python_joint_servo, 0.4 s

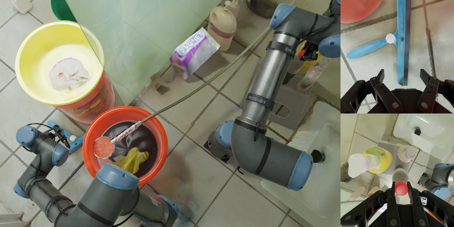R joints -164 -70 -88 -112 90 80, -37 -634 452, 0 0 -100, -43 91 0, 31. L joints -82 -111 -105 -54 90 112, 582 240 69, 0 0 -100, -97 25 0, 88. Camera 9 110 1427, 19 -24 -95, -78 -63 0
right.servo_j([-2.856, -1.226, -1.535, -1.950, 1.568, 1.404])
right.gripper.move(0.031)
left.servo_j([-1.429, -1.941, -1.835, -0.937, 1.565, 1.953])
left.gripper.move(0.088)

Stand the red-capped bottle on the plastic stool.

right.servo_j([-2.856, -1.227, -1.533, -1.953, 1.568, 1.404])
right.gripper.move(0.066)
